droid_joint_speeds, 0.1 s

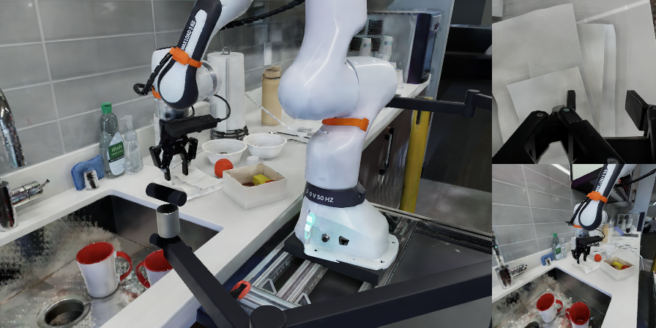R joints -28 11 27 -147 -13 156 25, 450 2 55, -1 0 -100, 27 96 -1, 53. Camera -275 736 503, 51 -77 -38, -83 -56 0

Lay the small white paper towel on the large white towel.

[-0.03, -0.66, 0.15, -0.07, 0.78, -0.50, -0.55, 0.15]
